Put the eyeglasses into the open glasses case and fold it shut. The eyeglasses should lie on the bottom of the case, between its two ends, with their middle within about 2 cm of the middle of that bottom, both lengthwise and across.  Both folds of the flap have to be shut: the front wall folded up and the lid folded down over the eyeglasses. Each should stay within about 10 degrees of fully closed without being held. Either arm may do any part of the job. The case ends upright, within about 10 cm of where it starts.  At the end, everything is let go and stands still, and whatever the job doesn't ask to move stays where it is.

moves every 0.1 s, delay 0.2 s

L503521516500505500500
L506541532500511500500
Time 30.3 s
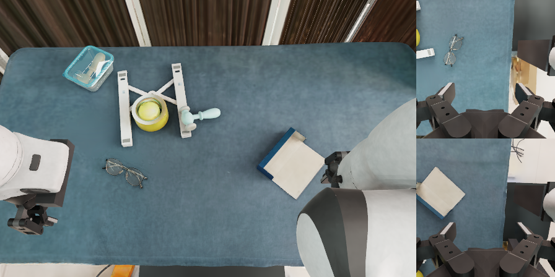C566 R556641281502600499504498400085e557556163 L432638286499600502498502400085e432554168

L510564547499517500490
L512580555497520500490
L512587558496521500485
L511588559496521500493
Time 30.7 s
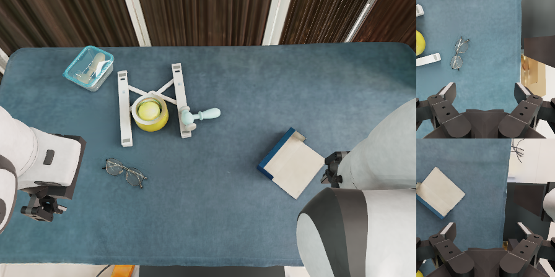C566 R556641281502600499504498400085e557556163 L435652297499600504483504401074e431551183

L509586557496519500488
L508585554497518500493
L507583547498514500492
L506582540498511500500
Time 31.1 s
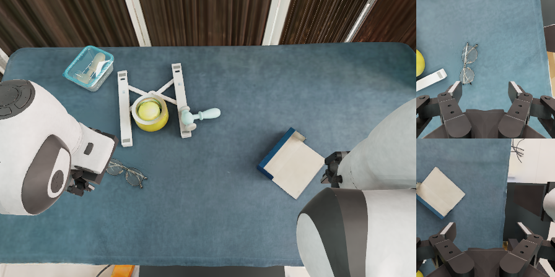C566 R556641281502600499504498400085e557556163 L438673310500600502467502405061e432548208

L504568530498508500500
L503554523499507500500
L502530516500504500500
L502511510
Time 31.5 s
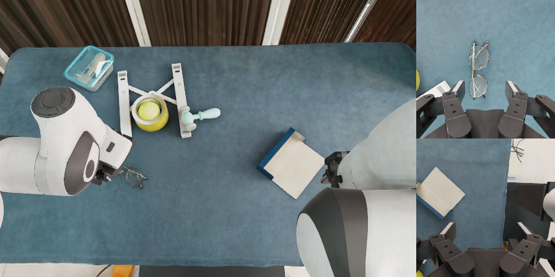C566 R556641281502600499504498400085e557556163 L439695318500600499459499409058e433553231

L501500506
L501497504
L500498502
hold
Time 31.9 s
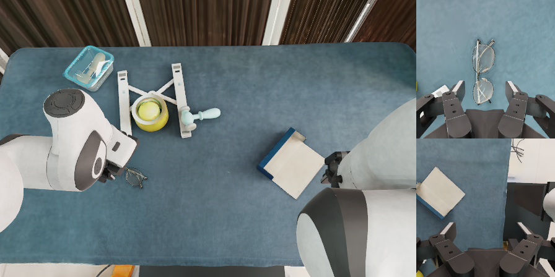C566 R556641281502600499504498400085e557556163 L439697320500600500458500409058e434555236

hold
hold
L500511500
L499523500
L500537500500500500495
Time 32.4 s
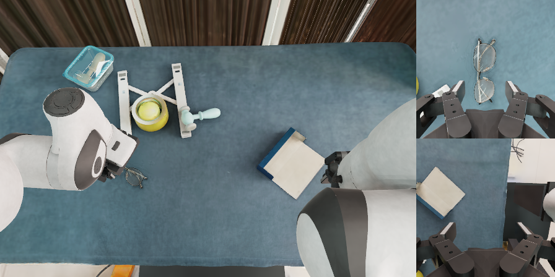C566 R556641281502600499504498400085e557556163 L439697320500600500457500410058e434555237

L499548499500500500495
L500547499499500500494
L500541499
L500527501
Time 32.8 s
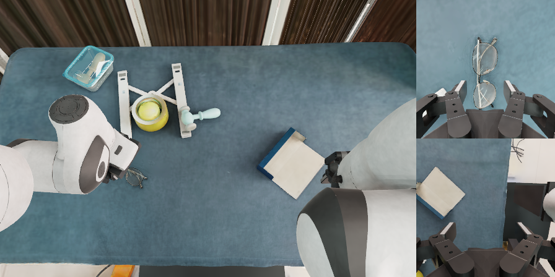C566 R556641281502600499504498400085e557556163 L439707320499600500457500410051e434558243

L501515504
L501507505
L501504505
L501503504
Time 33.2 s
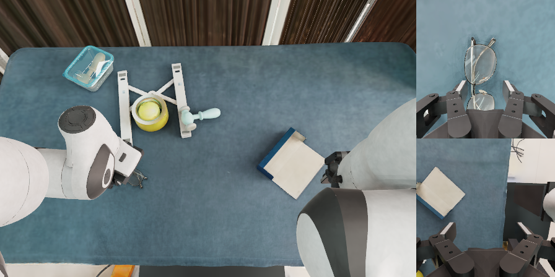C566 R556641281502600499504498400085e557556163 L439712319499600499457499410050e435561247

L501504503
L501504502500499499460
L501504501500499499460
L501503501500500499460
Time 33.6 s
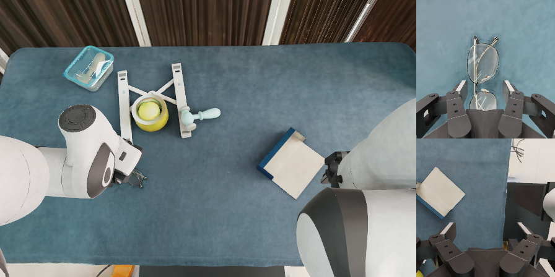C566 R556641281502600499504498400085e557556163 L439712320499600500457500410047e435561248

L500502501500500500462
L500500500500500500471
L500501499500500500473
L500500499500500500473
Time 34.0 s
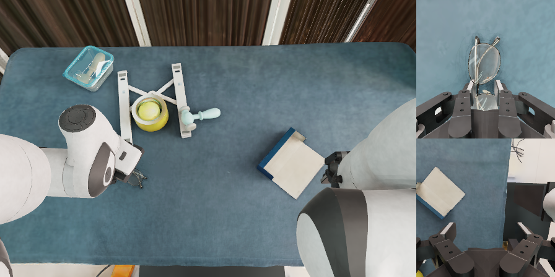C566 R556641281502600499504498400085e557556164 L439712321500600500457500410027e435561248

R513507517501491500500 L505470500502494500473
R526515533503483501500 L509441500503488500490
R542524552504474501492 L521415500505481501490
R552532564503468501492 L530397496505477501490
R557536571502464500488 L552411492506474502490
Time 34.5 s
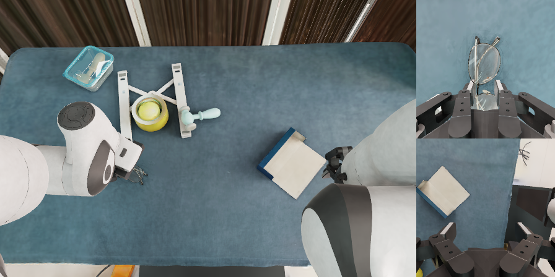C566 R563643290501600504520504402080e559553172 L442701324500600504467504406027e436557240

R558538575502463499494 L569434488506472503490
R556538577502463499489 L585469486506471503490
R555537577503463498493 L595496487505470503490
R552536577503463499489 L595507491504470503490
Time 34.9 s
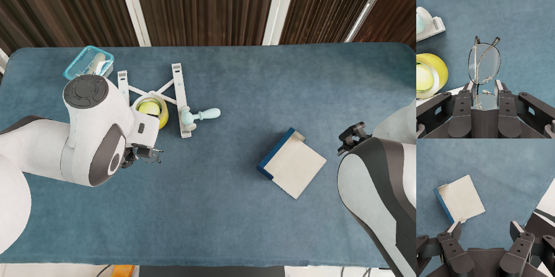C566 R578652306498600509549508413069e562549190 L460682325498599511490511401027e438552229

R552535577503463500494 L592508500505470503490
R552535577503463500489 L589505507505470503490
R554535577504464499494 L586502511506470504490
R555536578504464499489 L586499513506470505490
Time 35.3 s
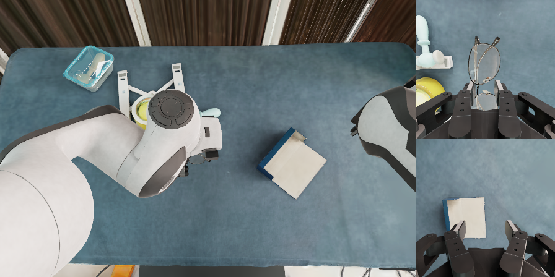C566 R594661328493599512579513440054e563551219 L495684322494599516521516404027e448555232

R556537577504464499494 L586498514506470505490
R554537572503466500488 L588499514507470505490
R549535567502468501492 L588500515507470505490
R536528553501475502490 L588504516508471505490
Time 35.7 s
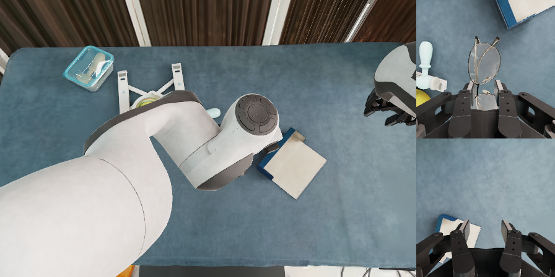C566 R608669346491598515594514468046e565558239 L519684322489598517543520412027e458561237

R526521542501481502500 L588508518508472505490
R512512526500488503500 L583517520507476505490
R502505514500493503500 L579524521507480505490
R498501507500496503500 L563525521506485505490
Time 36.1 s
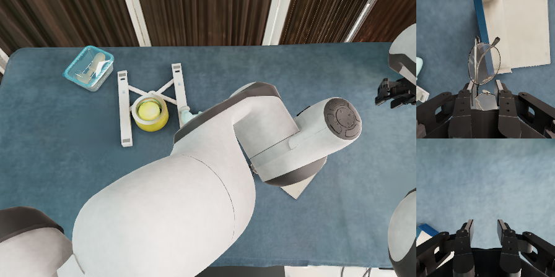C566 R618676358489598514598513488035e570568253 L547686322483597518563525426027e473573243

R497500503500497503500 L550523520505488505490
R497500501499498503500 L525512518504491504490
R498501500499498503500 L507499517503494503490
R498502500499499503500 L497490514503496503490
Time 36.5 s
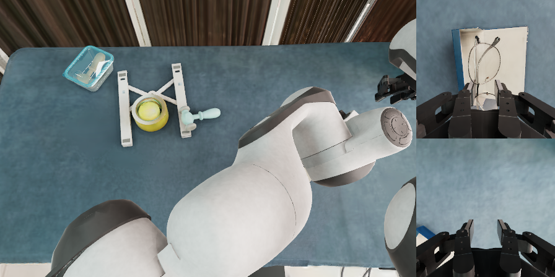C566 R618676360488598514599513490035e571570255 L565697325479596519570528434027e486588247

R499502500 L493485511502496503490
R500502501 L493485507502497503490
L494487505502497503490
L493489504501497503490
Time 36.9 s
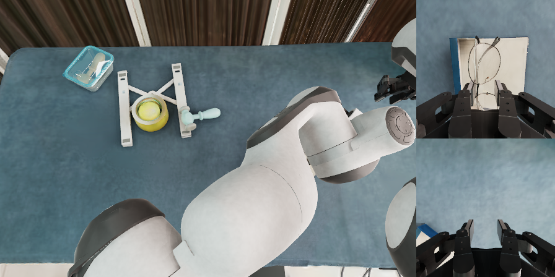C566 R618676360486598514598515491035e571570256 L565696327479596520570529435027e488592248

L493489503501497503490
L495490503502498502490
L497493503
L497495501
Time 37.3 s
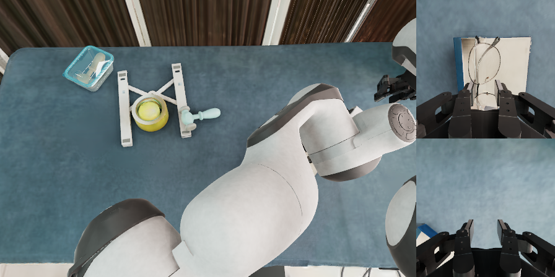C566 R618677360486598514598515491035e571571256 L564695328477595520571530436027e488592248

L497497500
L498497499
L498498498
L499498498
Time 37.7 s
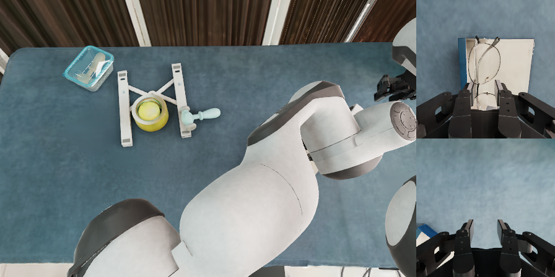C566 R618677360486598514598515491035e571571256 L564694328477595521571531437027e488592248

L498499498
L498500498
L497501498
L498501499
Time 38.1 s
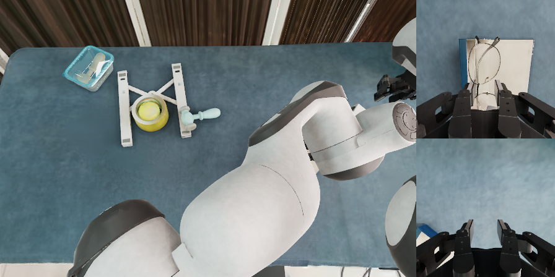C566 R618677360486598514598515491035e571571256 L564693328476595521571532437027e488592248

hold
hold
hold
hold
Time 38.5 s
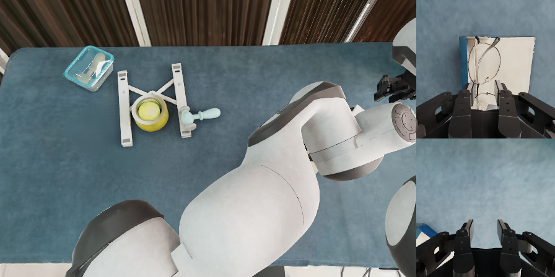C566 R618677360486598514598515491035e571571256 L563693328476595521571532437027e488591248

L497514501
L493527501
L491540504
L490548508
L494546510
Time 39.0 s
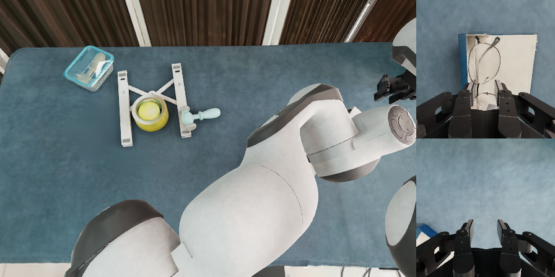C566 R618677360486598514598515491035e571571256 L560699327475595521571532437027e488592248

L497541511
L501528510
L504517509
L506508508
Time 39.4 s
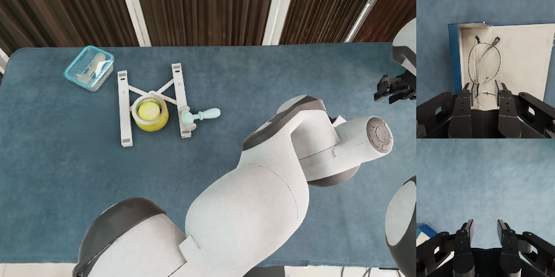C566 R618677360486598514598515491035e571571256 L557709328474595520571533437027e489595249

L507505507
L507504507500501498514
L507504507500501498508
L509502504502500500519
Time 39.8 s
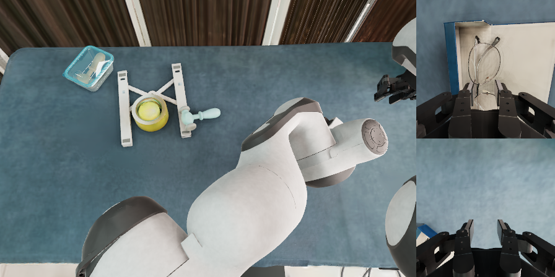C566 R618677360486598514598515491035e571571256 L557710328475595520571532437027e489596250

L511501500503500502513
L512501496505500505530
L513501492506500507522
L507501494505500508538
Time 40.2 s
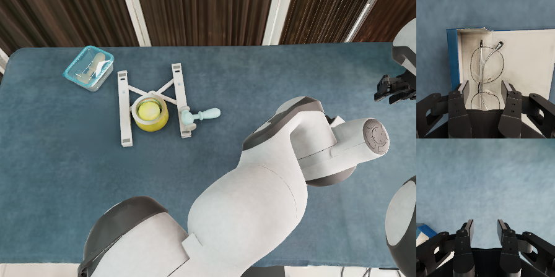C566 R618677360486598514598515491035e571571256 L559709330475594523570534438047e490597249

L500501499505499508530
L488500510503499506521
L477500520502499504512
L469500527501499503500
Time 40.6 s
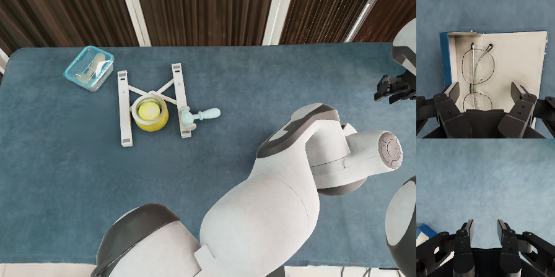C566 R618677360486598514598515491035e571571256 L561709328471592528568540439082e492599248

L465500529
L467501525
L471501521
L478501512
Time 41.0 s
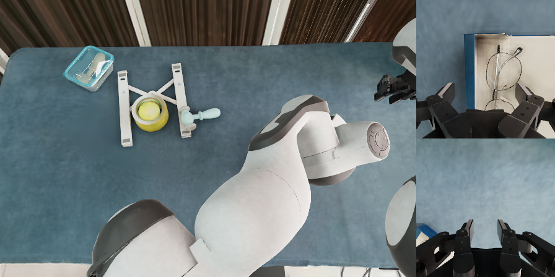C566 R618677360486598514598515491035e571571256 L552709338468590529569543441085e490599250

L483501505498502501500
R496503492501494500495 L488501499498502502500
R492507485502488500495 L491500496498502502500
R486512473503478501490 L494498494497502500500
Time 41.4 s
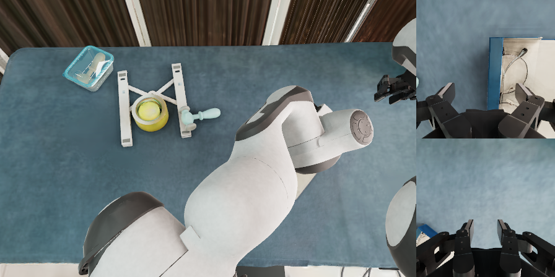C566 R618677360486598513598516491034e571570255 L549709342469590529569543441085e488599252

R481516465505471501494 L496497492495502498500
R478518459507466501489 L499492489490502493500
R477518456509463501493 L503488486486502487500
R476518454510462501488 L498486479483501483492
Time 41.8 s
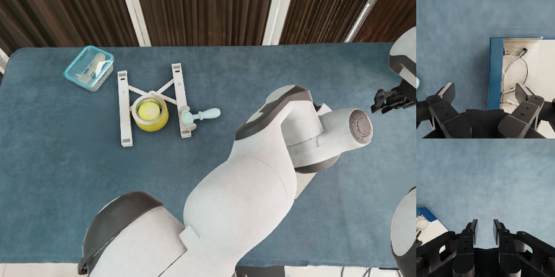C566 R613681351482598510598517513022e571567252 L549709342470591528569541440085e487598253

R476517453510462502493 L491484473482501482492
R477516454510463501489 L483488466482501483478
R479515456510463501494 L478491461483502484484
R483512464509468501492 L479496462486502487473
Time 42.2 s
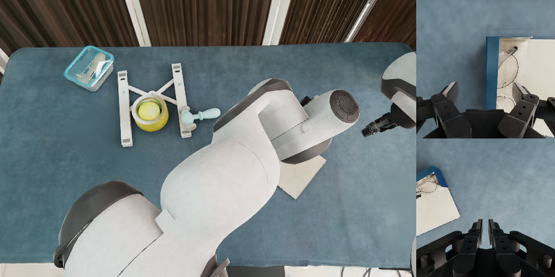C566 R605688336475597507586518549009e571563246 L549706339486598514574520436074e481593256

R486509471508473500500 L481499465488502490482
R492505482507481500500 L486500471492502493478
R496502491507487500500 L491500476494502495484
R500500498506492499500 L495498481496502496493
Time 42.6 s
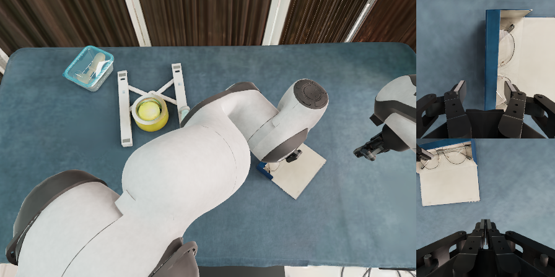C566 R600692325472596504569517571002e571560242 L544707333496600504576505435045e473586257

R503499503505495499500 L497497485497502497500
R504499505504496499499 L498496488497502498500
R505499506504497499499 L498495490497501498500
R505499506504497499499 L498496490497501498500
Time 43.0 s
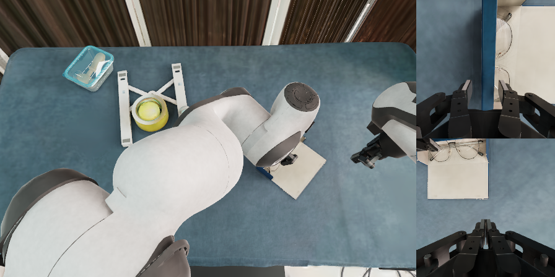C566 R598692323471596504565516574002e571559240 L543707331498600502575503434038e472584257

R505499506504498499499 L497496492
R505499505503498499499 L497497494
R503499503 L498499497
R501500502
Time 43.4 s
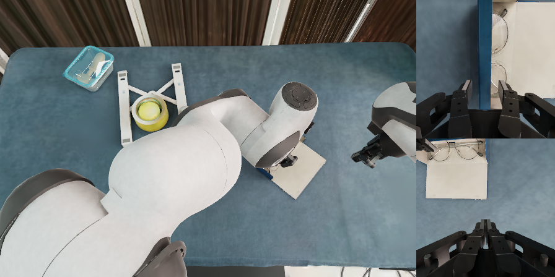C566 R599692324472596506564514576002e571559240 L543706329499600500575500434038e471583257

hold
L502501501
L502501501
L501501502
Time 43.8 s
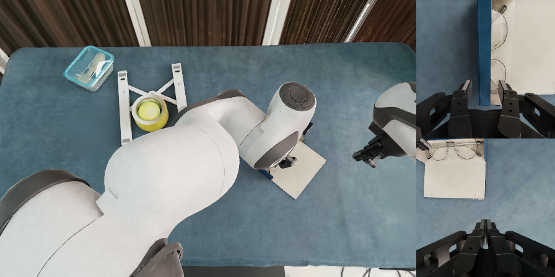C566 R600692325472596507563513577002e572559240 L542706328500600500575500433038e470582256

L501501502
L501501502
L501501502
L501501502
L501501502
L501501502
L501501502
L501501502
L501501502
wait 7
